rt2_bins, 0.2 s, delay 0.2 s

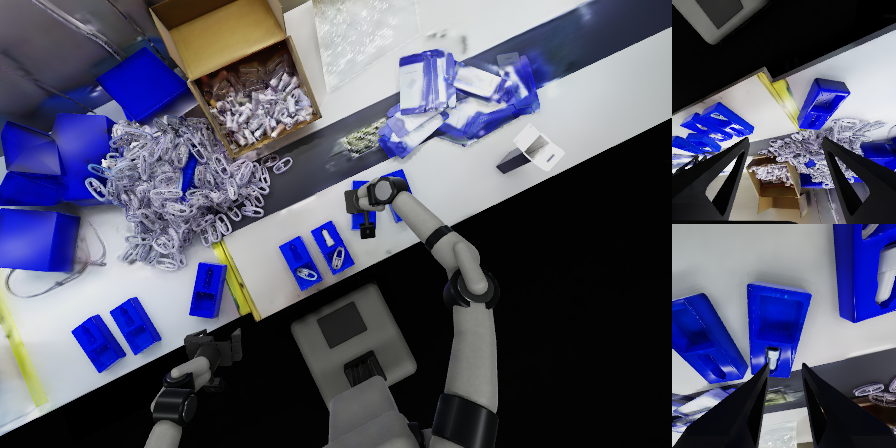R 501 -252 86, 8 -1 -100, 32 95 1, 38. L 335 254 175, 34 -16 -93, 42 91 0, 89. Camera 380 -109 1079, 10 -5 -99, -44 -90 0

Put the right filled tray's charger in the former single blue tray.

0 129 126 125 129 128 127 142 128 128 128 128 128 128 0
